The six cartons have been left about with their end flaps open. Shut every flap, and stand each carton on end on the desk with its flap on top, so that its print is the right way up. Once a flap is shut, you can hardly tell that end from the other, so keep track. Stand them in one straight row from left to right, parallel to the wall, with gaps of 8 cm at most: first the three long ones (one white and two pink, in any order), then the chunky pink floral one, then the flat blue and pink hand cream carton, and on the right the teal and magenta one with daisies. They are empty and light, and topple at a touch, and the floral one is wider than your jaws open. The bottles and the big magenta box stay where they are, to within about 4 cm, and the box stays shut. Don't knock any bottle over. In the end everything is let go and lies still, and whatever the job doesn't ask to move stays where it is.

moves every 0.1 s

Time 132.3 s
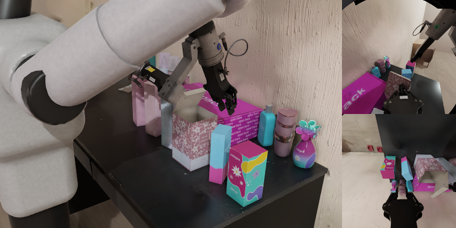C524 R534586447535591524444500583023e515501355 L513589478582541461457501410000e380570524

L513521478
L510521480e514522492
L507525485e509520491
L506529490
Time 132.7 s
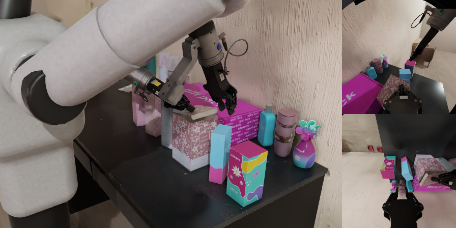C524 R534586447535591524444500583023e515501355 L517598472582541461456502410000e385577522

L503523493
L501509496
L499507499
L496498501
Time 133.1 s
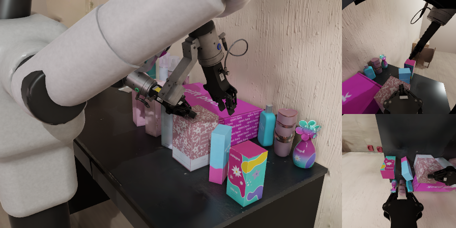C524 R534586447535591524444500583023e515501355 L518600471583540460456501410000e385578521

L495490502
L495488501
L494488503
L492493504
